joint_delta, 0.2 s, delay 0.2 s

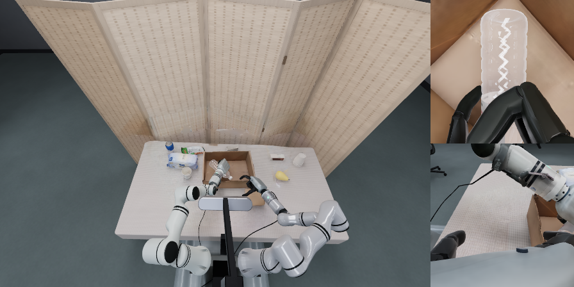R joints 36 -68 15 -114 -57 51 -3, 387 -107 213, -9 89 -44, 99 11 0, 96, tips -4 80 137, -10 161 141, -18 80 87, -32 84 75, -49 86 65. L joints -95 -107 7 -46 7 34 70, 582 35 82, 15 16 -98, 75 -66 1, 55, tips 20 89 126, 42 134 145, 31 82 79, 47 86 69, 60 82 57. Camera -82 24 1229, 62 4 -78, 5 -100 -1

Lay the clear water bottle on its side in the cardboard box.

R500500500500500500500505t500501500i500499500 L525430509603524471490455t500500501
